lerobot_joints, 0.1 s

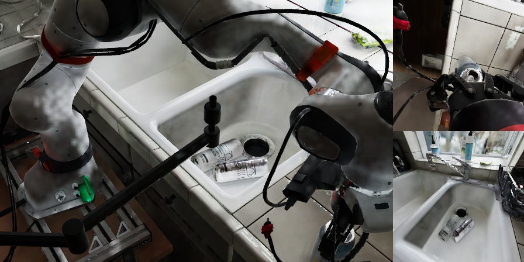R joints -46 28 -24 -88 14 111 0, 282 -616 86, -2 3 -100, 96 28 -1, 64. Camera -201 -838 832, 42 58 -70, 81 -58 0
{"j1.pos": -45.9, "j2.pos": 28.1, "j3.pos": -24.5, "j4.pos": -87.7, "j5.pos": 13.9, "j6.pos": 111.5, "j7.pos": 0.1, "grip.pos": 74}

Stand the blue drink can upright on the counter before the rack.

{"j1.pos": -46.6, "j2.pos": 28.4, "j3.pos": -23.9, "j4.pos": -87.3, "j5.pos": 14.2, "j6.pos": 111.5, "j7.pos": -0.5, "grip.pos": 73}
